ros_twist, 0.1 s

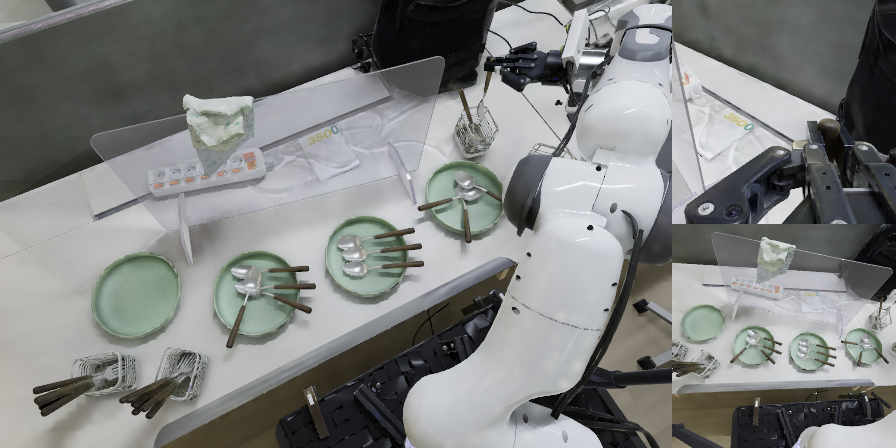R 608 -459 287, 73 62 -30, 64 -77 -2, 15. Camera 138 173 1039, 34 -17 -92, -45 -89 0

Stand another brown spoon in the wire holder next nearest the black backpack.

twist: {linear: {x: -0.013, y: -0.013, z: -0.107}, angular: {x: 0.00, y: 0.00, z: 0.00}}
gripper: {position: 0.000}
